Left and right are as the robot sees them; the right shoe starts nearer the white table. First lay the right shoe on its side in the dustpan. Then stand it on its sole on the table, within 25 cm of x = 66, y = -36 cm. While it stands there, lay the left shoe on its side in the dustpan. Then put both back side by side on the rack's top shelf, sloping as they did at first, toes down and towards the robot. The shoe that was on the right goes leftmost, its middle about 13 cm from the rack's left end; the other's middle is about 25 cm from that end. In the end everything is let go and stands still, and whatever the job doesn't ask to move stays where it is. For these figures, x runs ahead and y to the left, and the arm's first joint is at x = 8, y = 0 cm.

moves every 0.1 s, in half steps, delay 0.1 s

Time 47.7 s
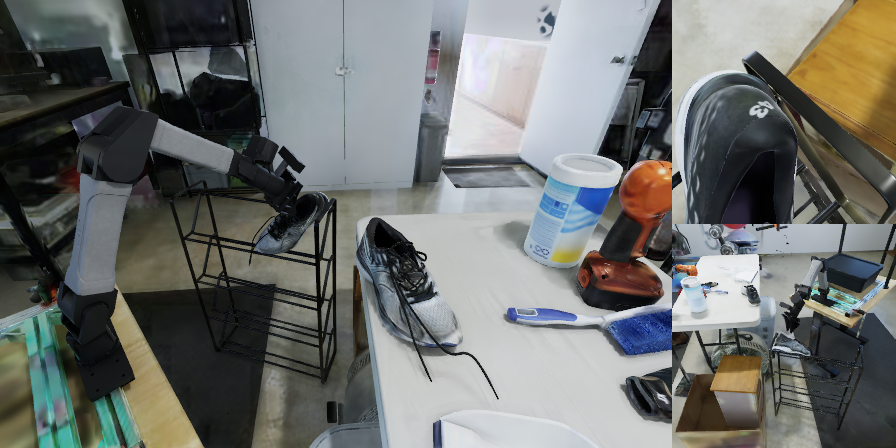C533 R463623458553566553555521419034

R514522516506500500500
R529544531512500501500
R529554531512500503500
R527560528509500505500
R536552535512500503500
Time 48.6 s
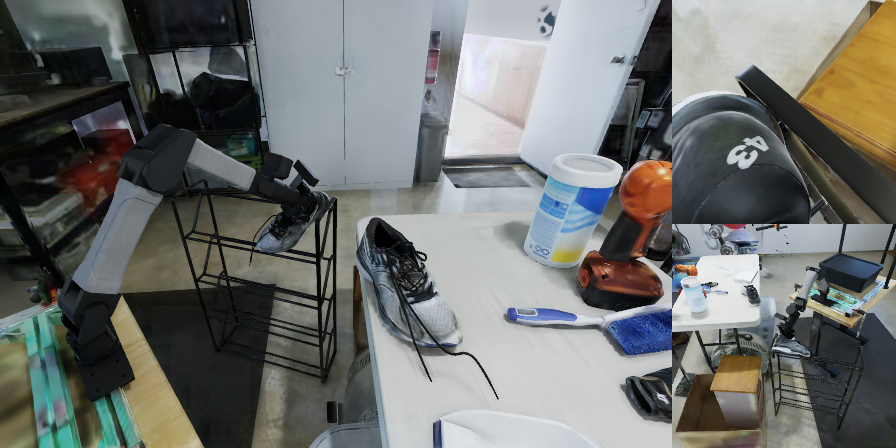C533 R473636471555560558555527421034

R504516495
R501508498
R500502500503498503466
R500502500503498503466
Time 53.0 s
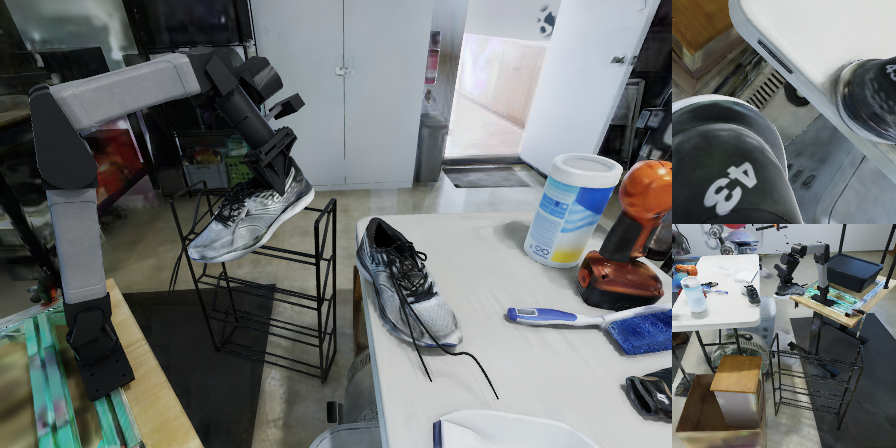C533 R471576392551586501563463431010

R502454390468494487491
R503454378464494488491
R501454394468496487491
R501452394468494487491
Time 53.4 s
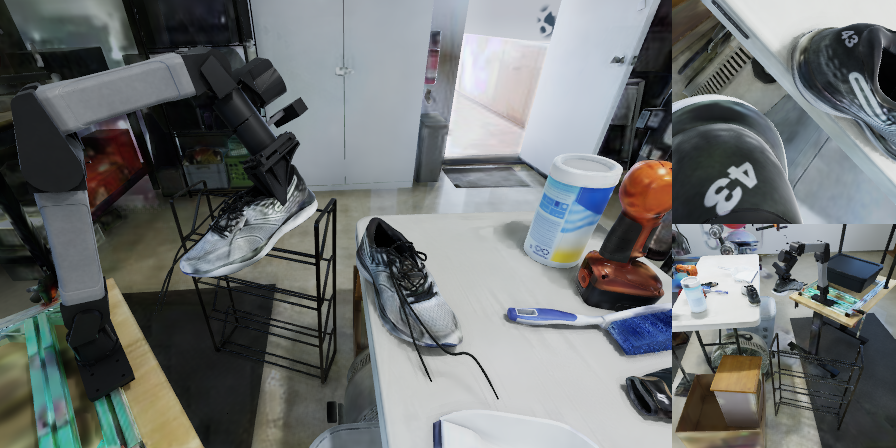C533 R473574379552585493564456437010

R501452392466494486491
R504450381464494488491
R500452396466494488491
R500452396464494488491
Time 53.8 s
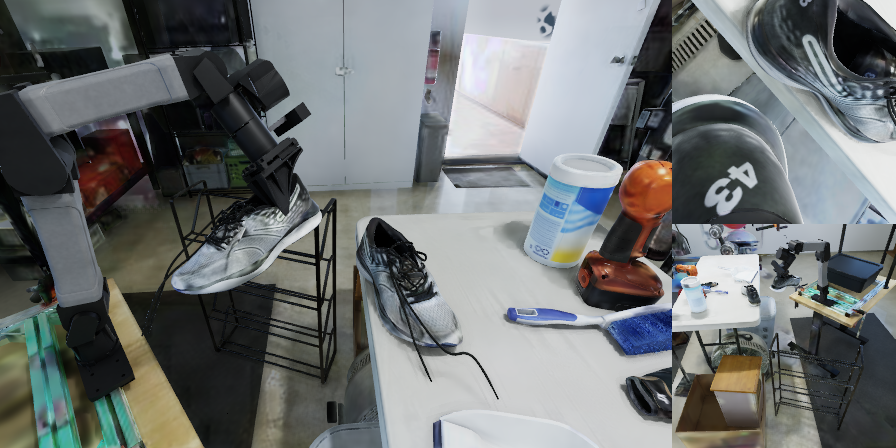C533 R476572367553583486564450442010

R499452394461492489491
R500452382459494491491
R494452396463496492491
R491450398461494491491
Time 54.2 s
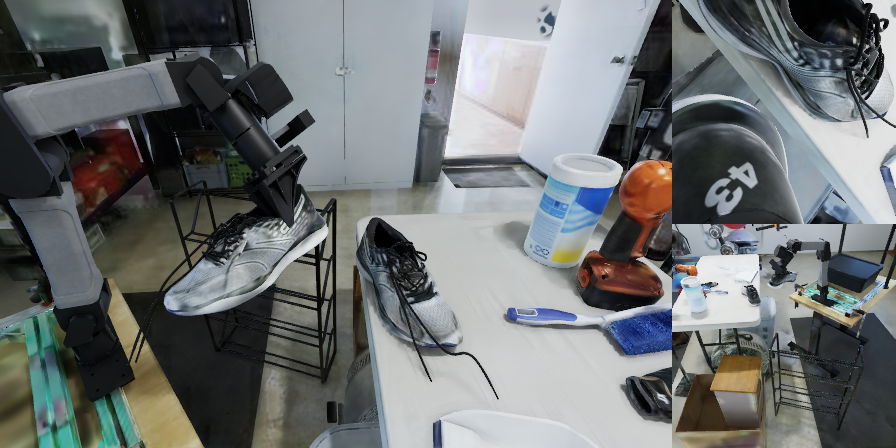C533 R480571355555581479564443449010

R492450394461494491491
R494448382457494492491
R488450397460496493491
R485448400460496495491
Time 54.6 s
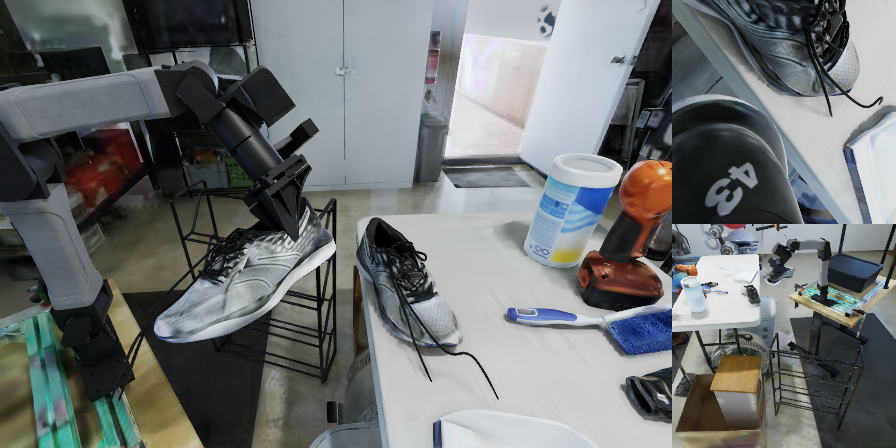C533 R483570343558577473564436456010

R487448399458496494491
R488448389456496494491
R482450403459498499491
R476450414460498501491
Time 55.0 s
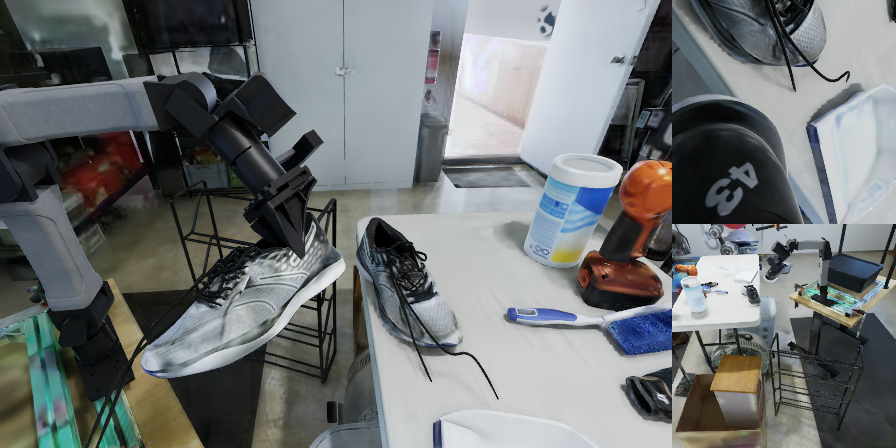C533 R486568331560573466563431464010

R477448425463498498491
R476452429466498497491
R471452434467500499491
R471452442469500498491
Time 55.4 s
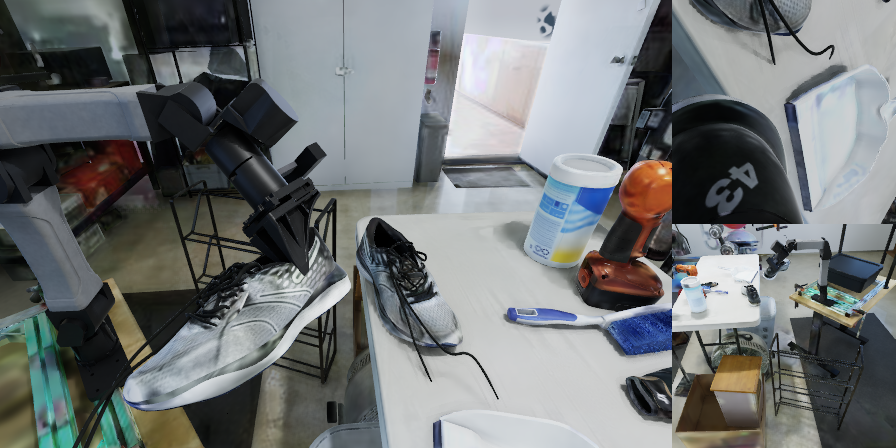C533 R488567323561570462564428471010

R472450451472500496491
R469452456474502497491
R468452458475502499491
R468452458476502497491
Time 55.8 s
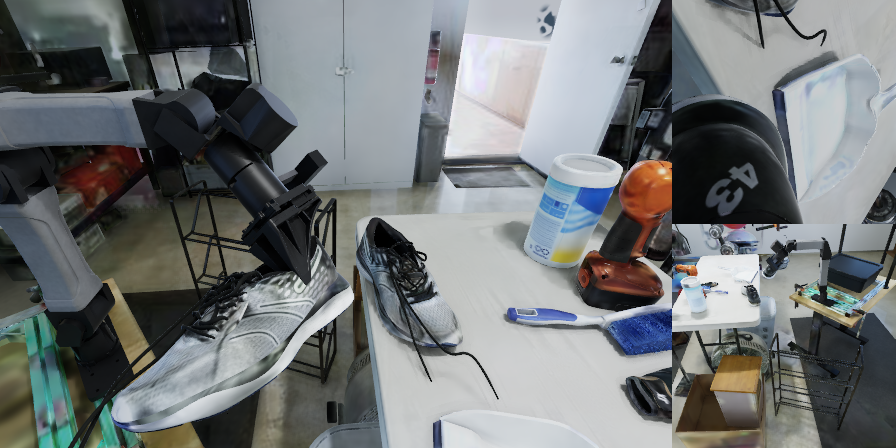C533 R489567320561568460564427475010

R468452458476504497491
R469454464478504496491
R467456470480504497491
R466456474482504497491
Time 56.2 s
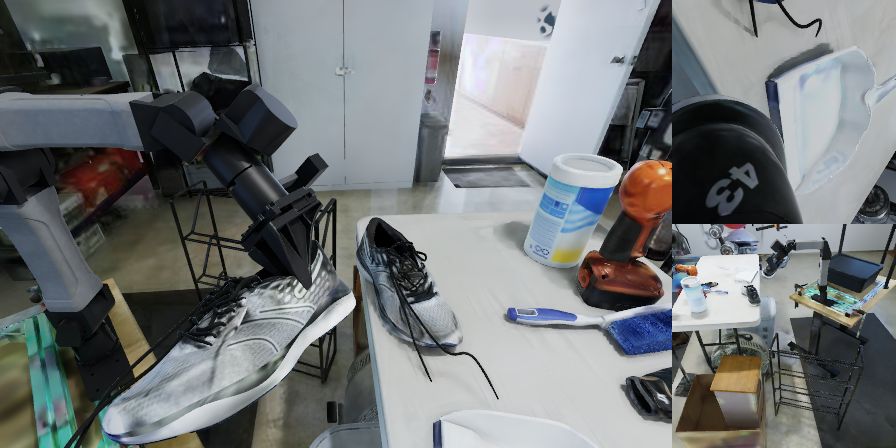C533 R490566317562566458564426477010

R465456476482504497491
R465456476482504497491
R465456478482504497491
R469458479484504498491
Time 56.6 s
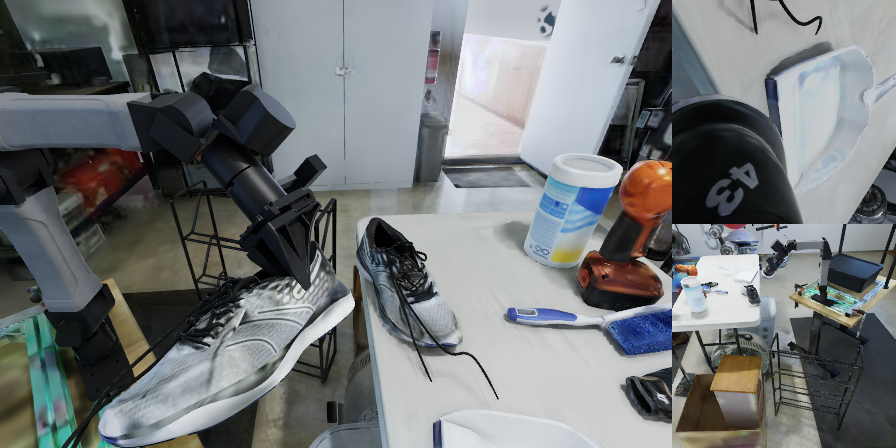C533 R488565316562565457564426479010

R476468481486504498491
R485486487492504500491
R493502494
R500508500
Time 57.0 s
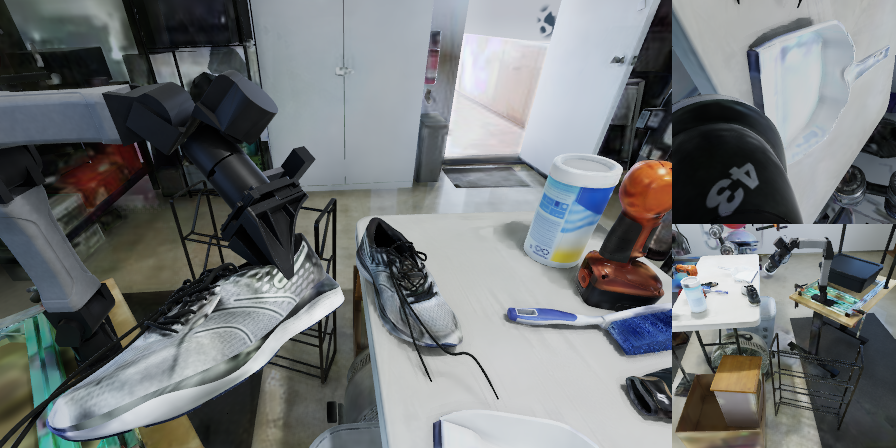C533 R485560314563562452562424483010

R504506501
R503504503
R503504503
R503504503
R503504503
R503504503
R504504501
R504504501
R504504501
R504504501
R527504493500490485491
R549504483499482473491
R558510479497472468491
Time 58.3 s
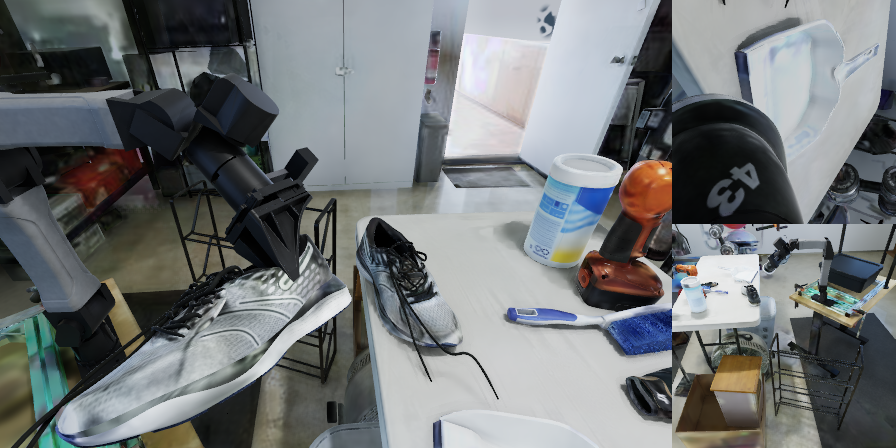C533 R490560312569555453554417483010

R553506480494468469491
R554494486493462465491
R557486491494460463491
R560486494494458463491
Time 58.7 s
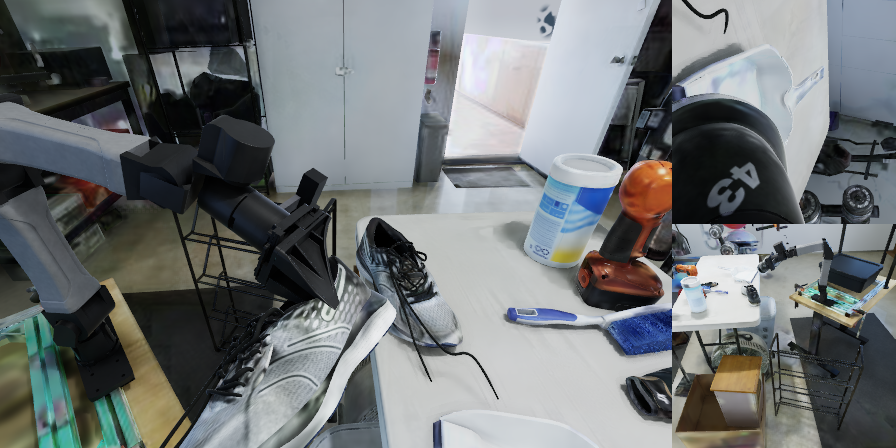C533 R500563306584537461536407490010

R566490496492458462491
R573504498491456464491
R577526499492454471491
R579538501493454473491
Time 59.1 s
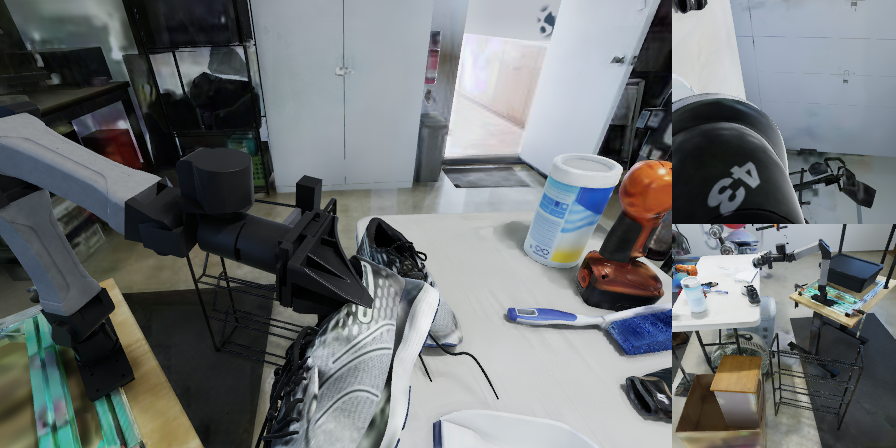C533 R510559300595509471509400497010

R580530504494454471491
R577520505494452469491
R577512505495452465491
R578498503494454461491
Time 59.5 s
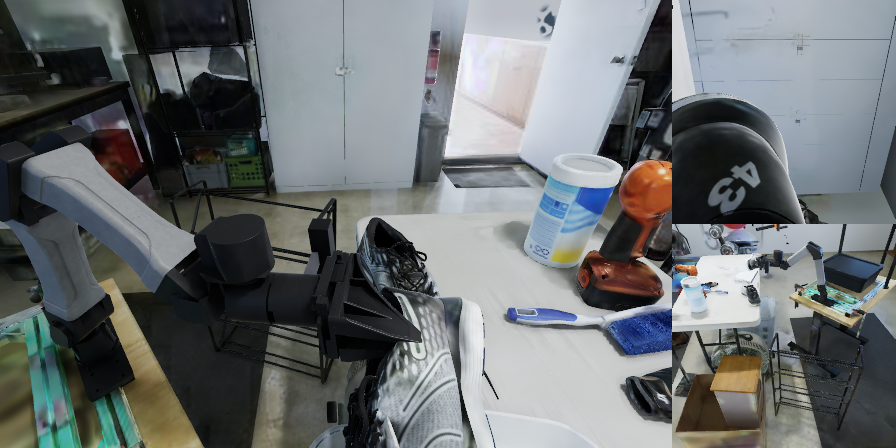C533 R522567295599491487491400500010

R580478504494454457491
R572476510492458460491
R563484512493462465491
R554510515494470477491
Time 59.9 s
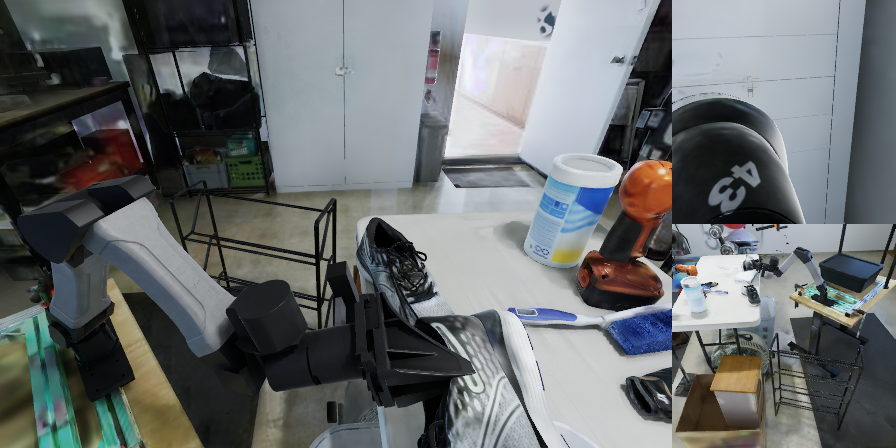C533 R533569292596470501470404499010

R548534515494476486491
R535542516494482492491
R527536516494486492491
R518518518492488492491
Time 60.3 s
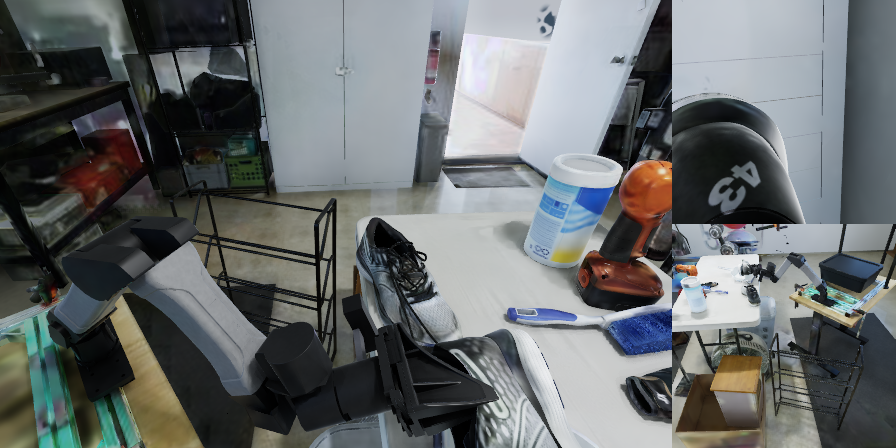C533 R539582292595469506469405495010

R512500518491488489491
R509494519491488489491
R509504519492488492491
R510504517493490494491
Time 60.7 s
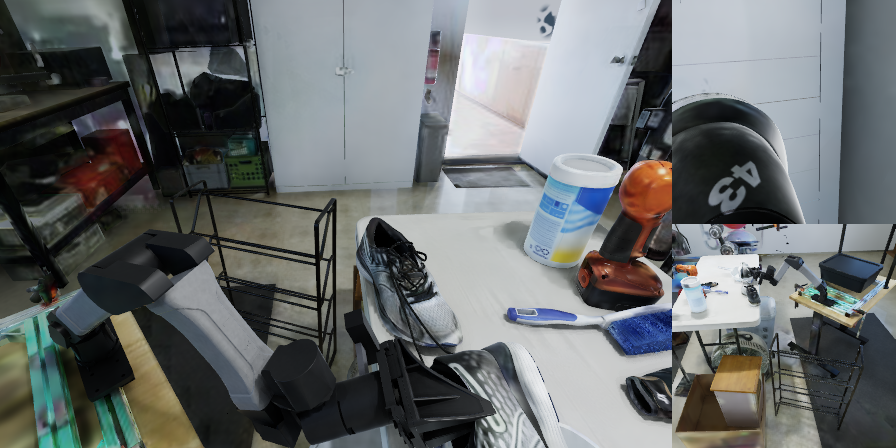C533 R539585292594466507466406497010

R507506519495490496491
R501508517494490498491
R497512518494488498491
R495516517496488499491
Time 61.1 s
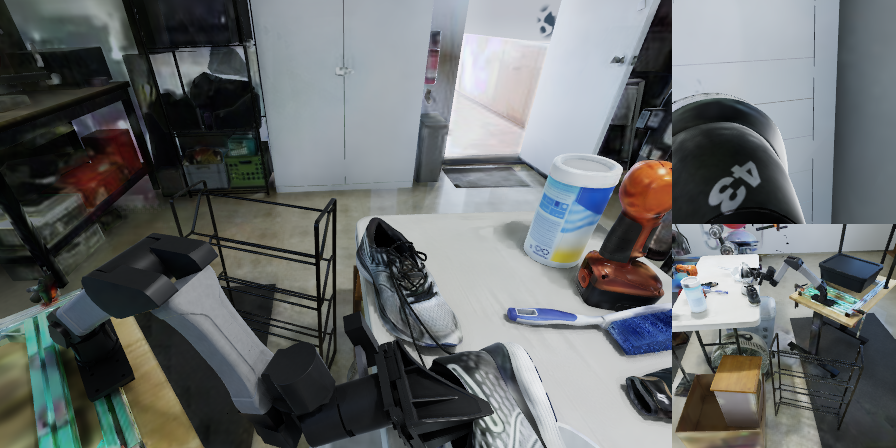C533 R539585292593464507464407497010

R495516517496490501491
R494520515497490503514
R490522514497490503500
R492522514497490503500
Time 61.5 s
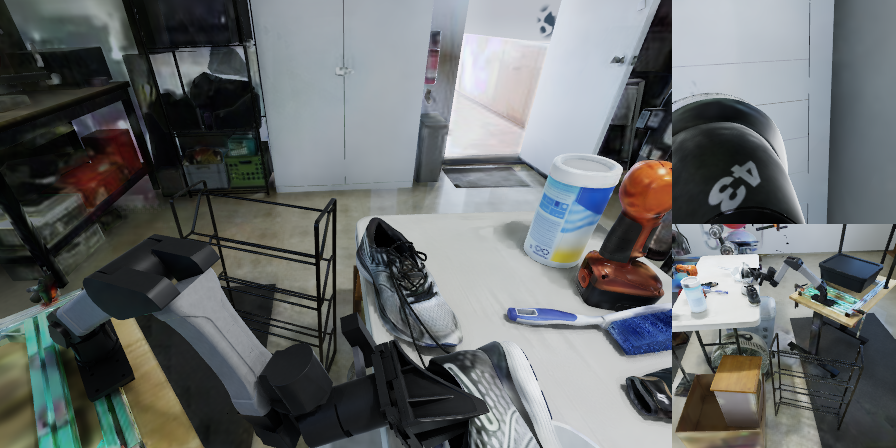C533 R537585293592462508462408498026

R496524513498490506500
R498518514497490503500
R500518515497490503500
R500518515497490503500
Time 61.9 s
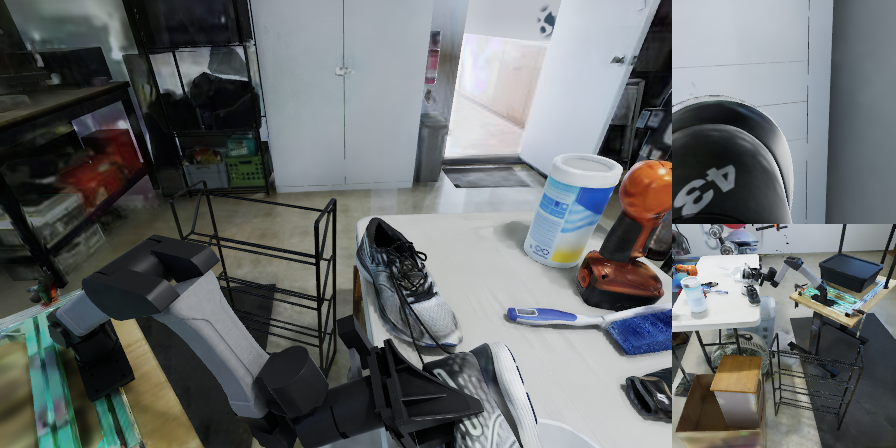C533 R537585293592462508462407498023

R502518515498490506500
R503518513498490506510
R503516511499492504510
R502514507501496502505
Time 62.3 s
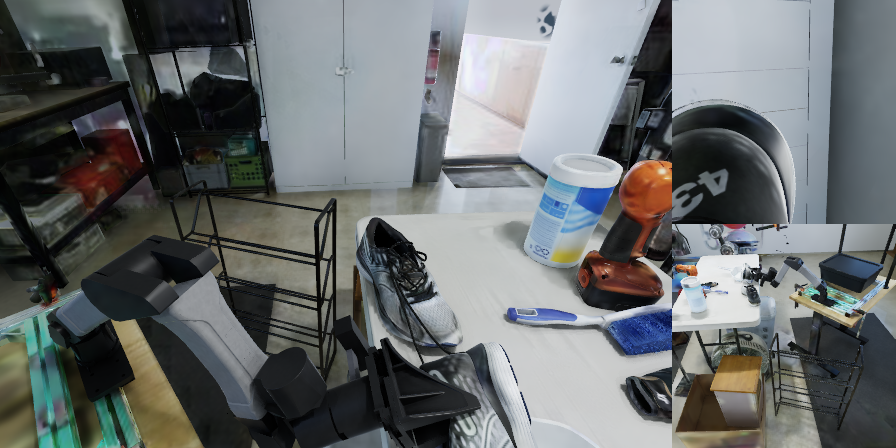C533 R537585294592463512463407499034

R504516501
R502516499
R502514499
R502512499503500503510
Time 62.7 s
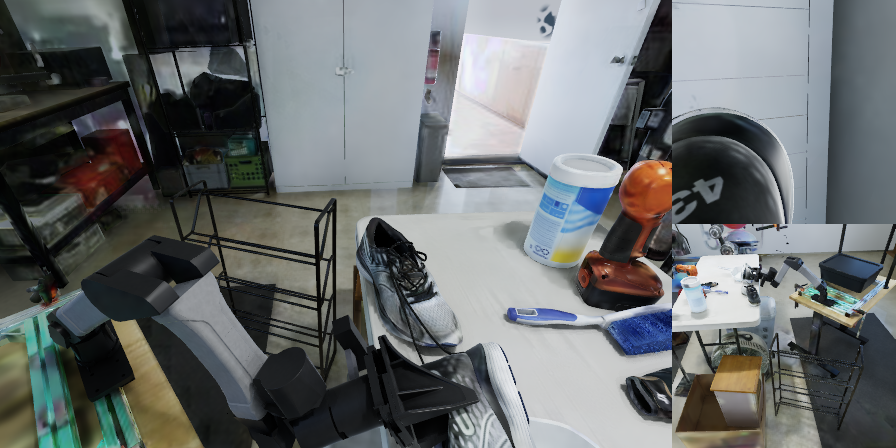C533 R537586295592463513463407499034

R502512499503500503510
R502508499501500502506
R500506500
hold
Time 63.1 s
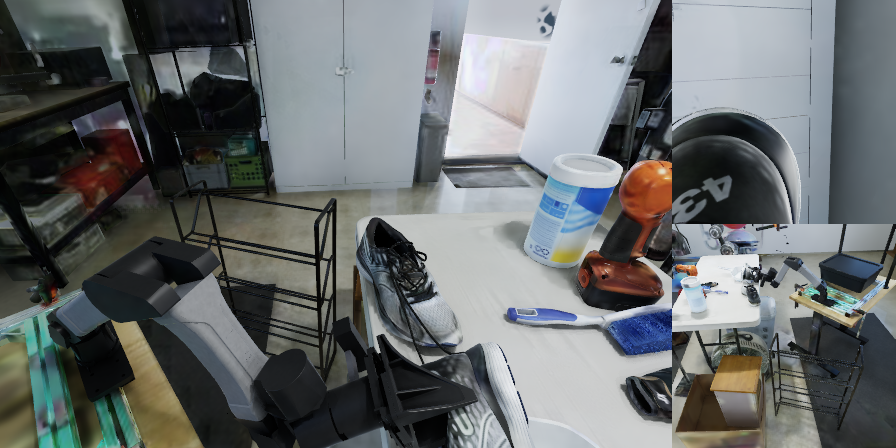C533 R537587295592464513463407498044

hold
hold
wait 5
R496500499499500502500
R490504499500500506500
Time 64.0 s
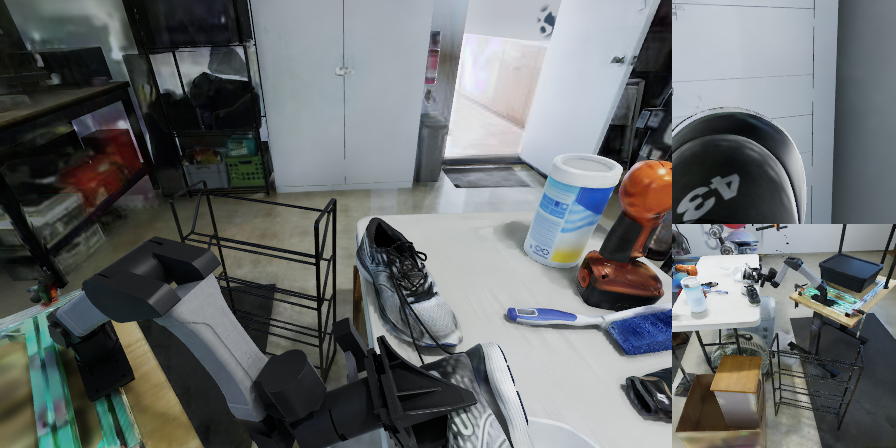C533 R537588295593465512465406498044

R482504497500500508500
R476496497498500508500
R470484496495500505505
R468482495495500505505
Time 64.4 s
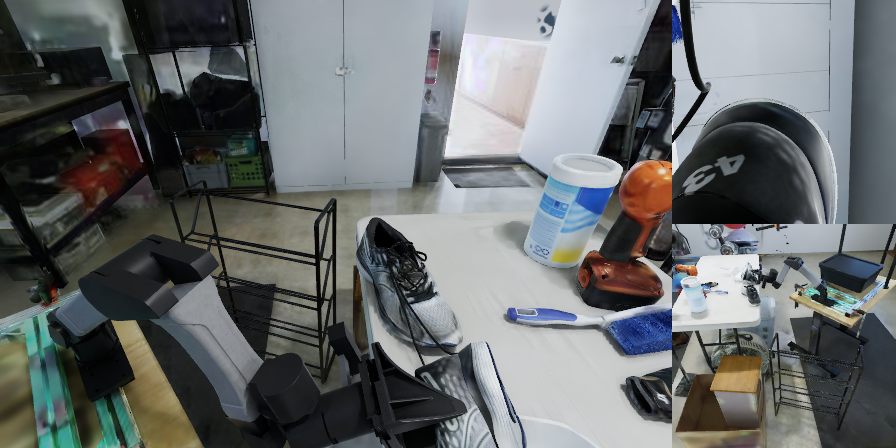C533 R534593295595470512470405496045

R471484494495500505505
R471486492495500503500
R474486490495502503500
R474490489495502503505
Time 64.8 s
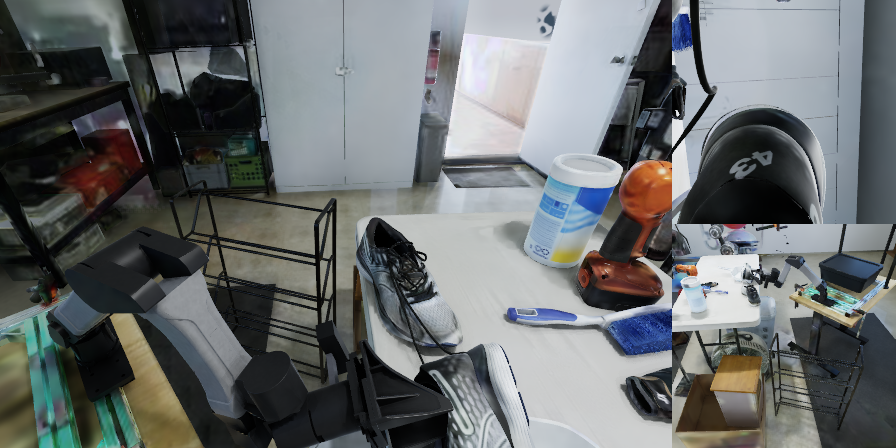C533 R531593295595473514473404497047

R475490487495502503505
R475492485496502505500
R479492486
R485488487
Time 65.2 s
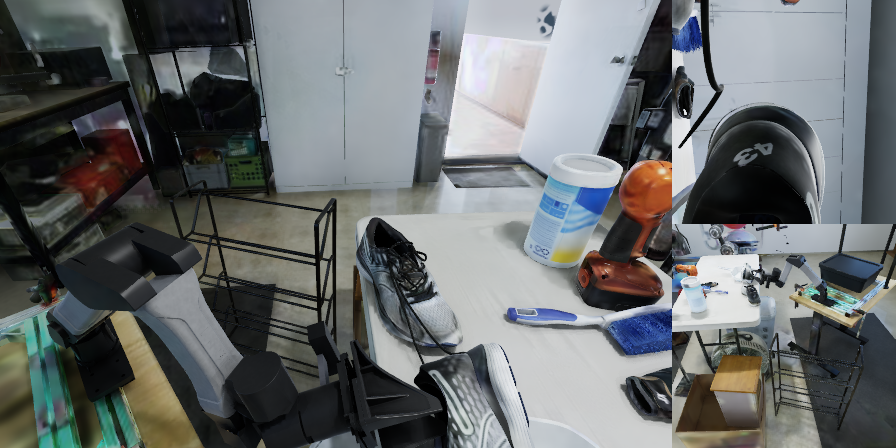C533 R528594295596476514476403497050

R489484489
R491482489
R491482489
R491482489
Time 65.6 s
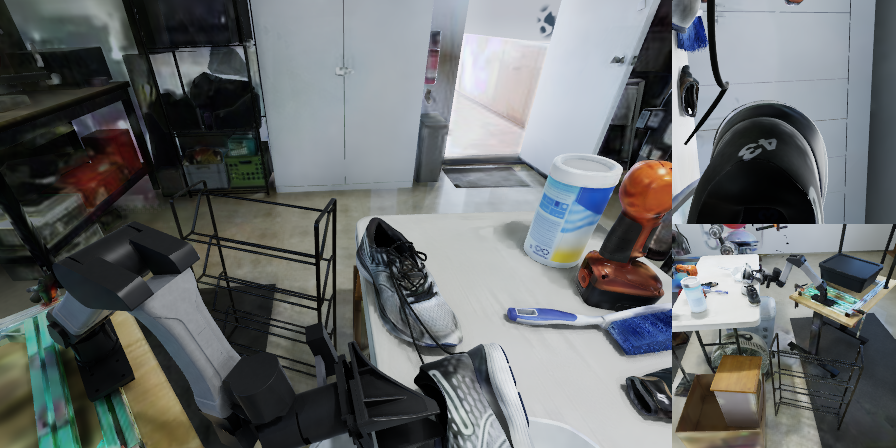C533 R528594295596476514477403497050

R493480490
R496478493497502497500
R497478497495502495500
R498476499495502495500
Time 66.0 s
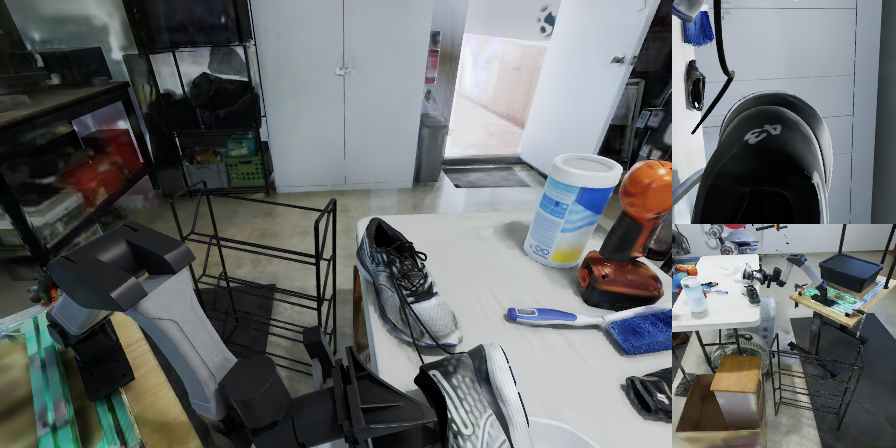C533 R527595293597478513478402497050

R499478504497500495500
R501480504497500495500
R501486504
R501494502
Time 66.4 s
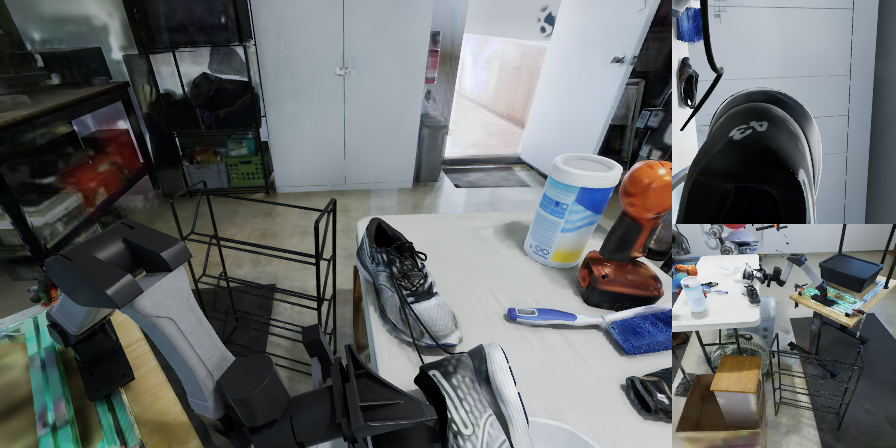C533 R527593293596477513477403498050

R501496502
R501496502
R501496502
hold
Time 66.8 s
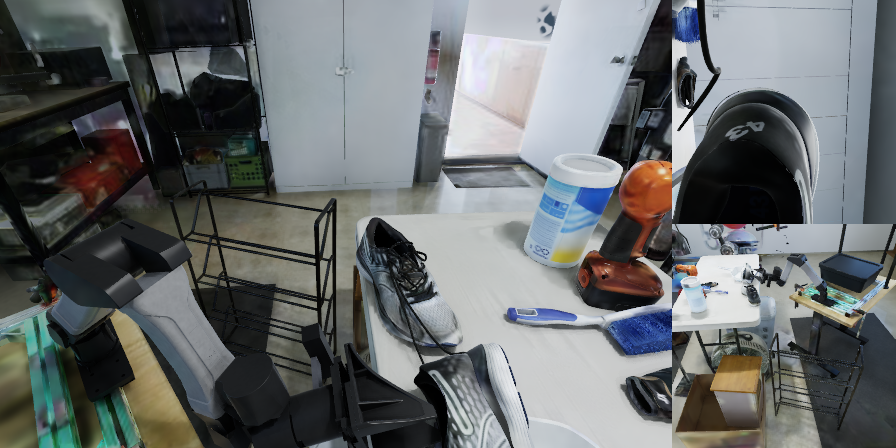C533 R527592293596476513476403499050

hold
R509494498501502496500
R517490499
R526488497504504495500
R533486501504502493500
R535496502505502495500
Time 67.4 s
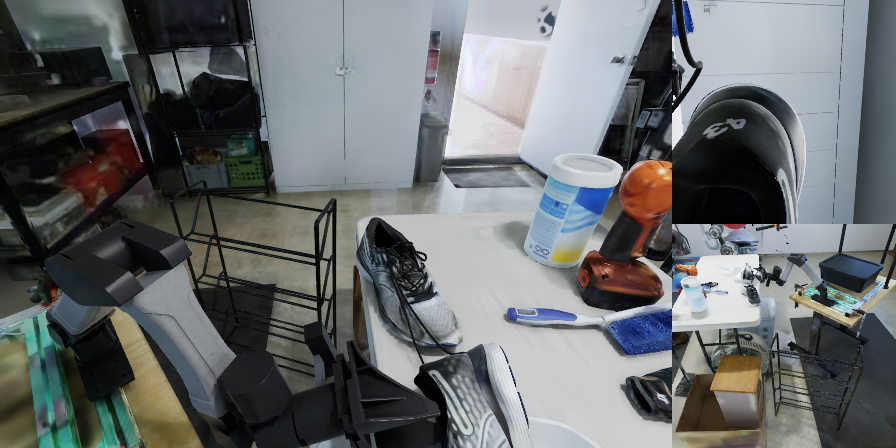C533 R528588293595472512472404500051

R532512499506502500500
R530524498508502502500
R530526498508500502500
R532526499508500502500
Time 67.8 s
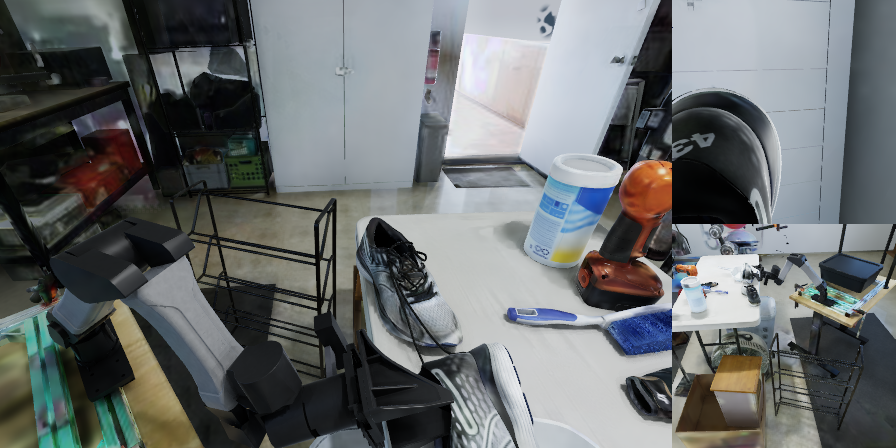C533 R531585293595470510469405500051

R534526499508500502500
R529528500508500502500
R523530500508500502500
R518532501507498504500
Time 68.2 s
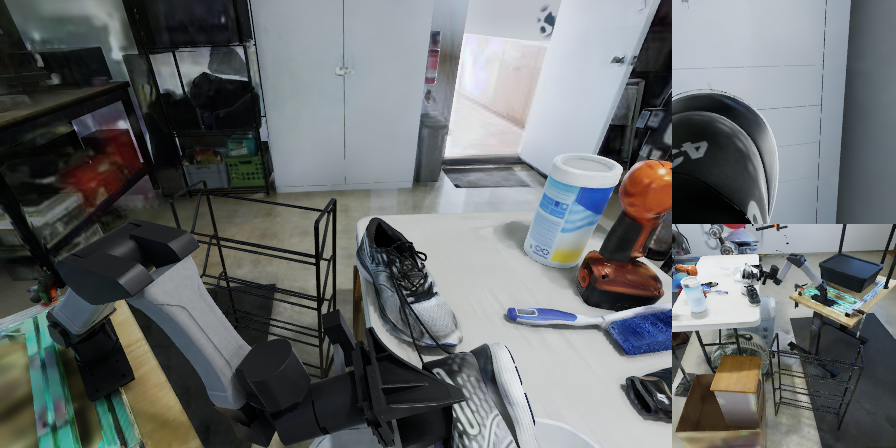C533 R533584293594468509468405500051

R518534501507498504500
R516532500505498504500
R516532500505498504500
R512532501505498505500
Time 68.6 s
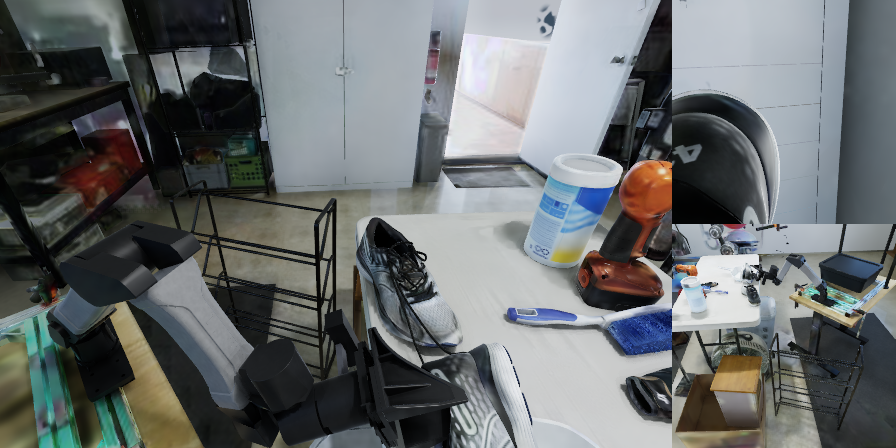C533 R534585293594468509468405499051

R508528500505498505500
R504518499
R502508499
hold
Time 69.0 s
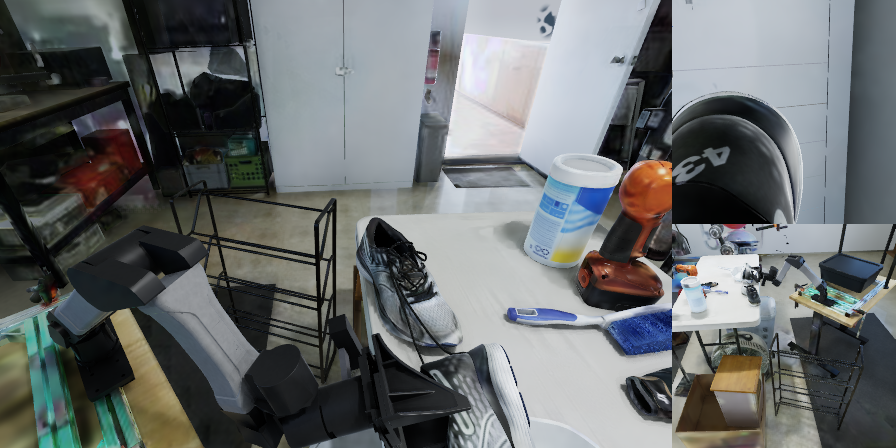C533 R535588293595469509470405497051

hold
hold
R511484499
R519466497
R525458499499500498480
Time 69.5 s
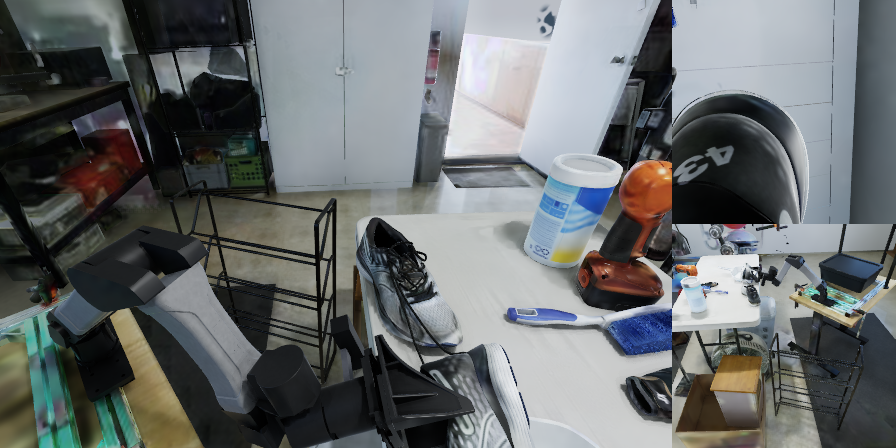C533 R537588292596472508472404496051

R525454501497500495480
R516462502497500495481
R505470504497500495500
R499476502497500495494
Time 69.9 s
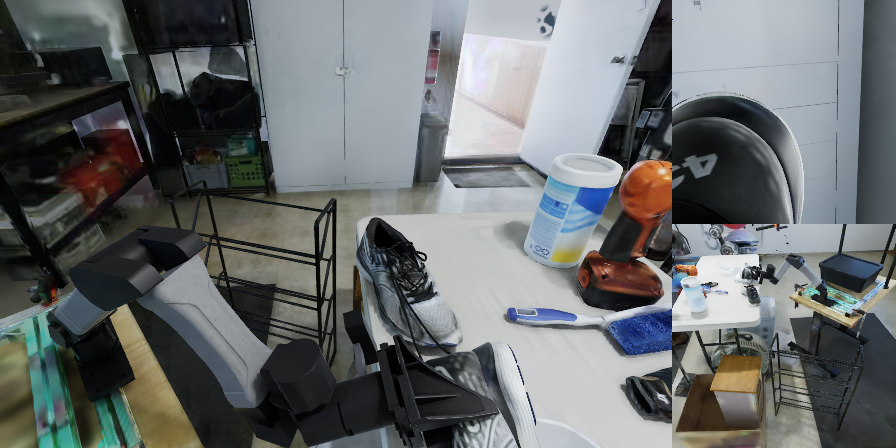C533 R540586292596473509473404495018

R499474504496500493500
R498474501496500493500
R498474501496500493500
R498478501497500495500
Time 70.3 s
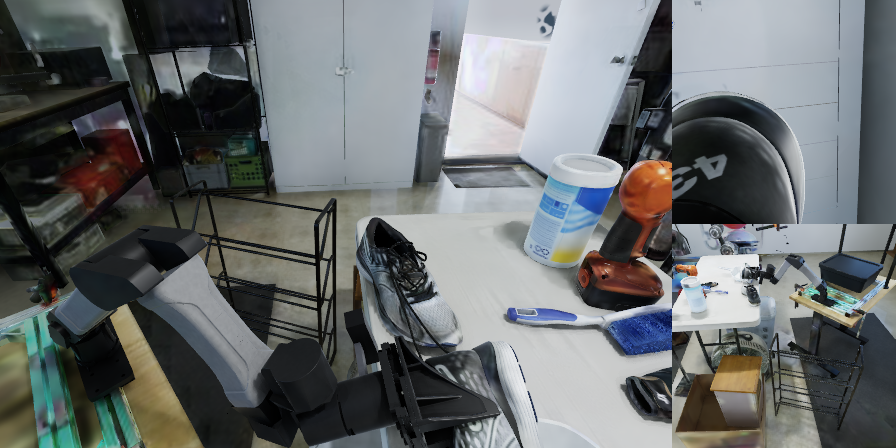C533 R540585292596472509473404495022

R498480501497500495493
R498480501497500495493
R498482501
R498484501
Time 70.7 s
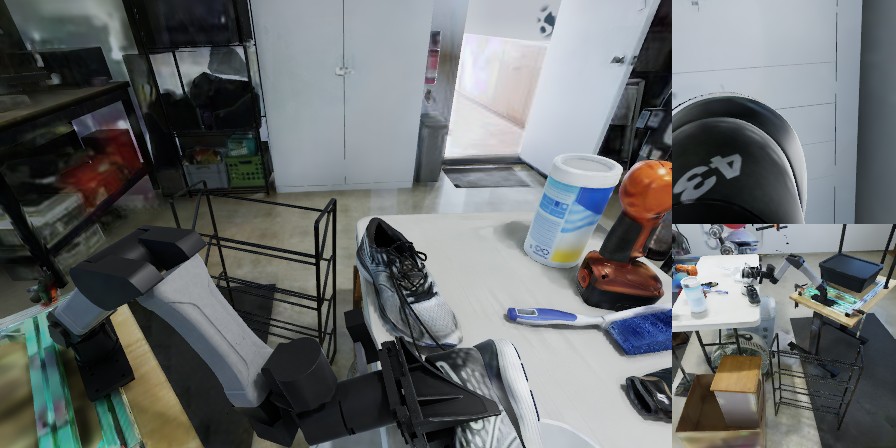C533 R540585292595472509472404495015

R498486501
R498488501
R498486501499502498494
R498488501499502498494
R498486499499502498486
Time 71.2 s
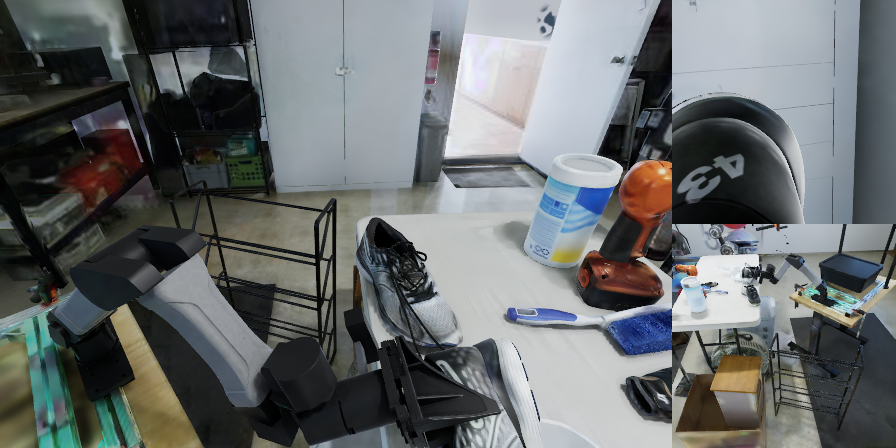C533 R540584292595471509471404496013

R498484499498502499487
R499478498498502499488
R499470498499502498488
R497470497
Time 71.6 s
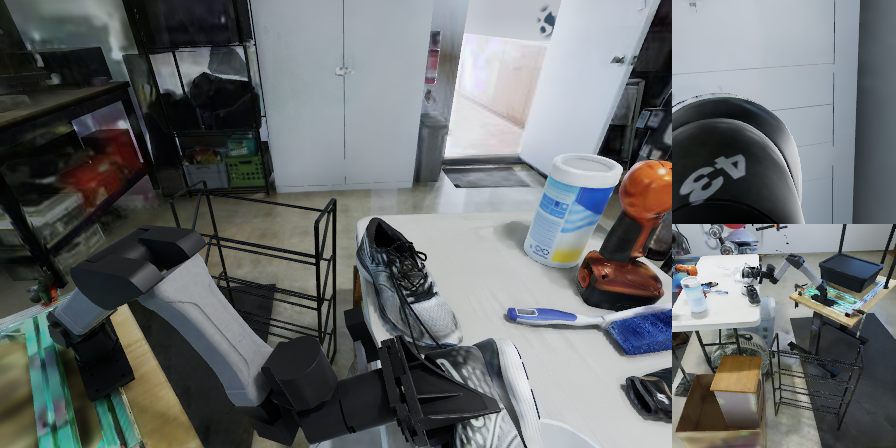C533 R540584292595471509472404496012

R497470497
R496472499
R496472499
R496472499
R497472497
R496472499
R494474498
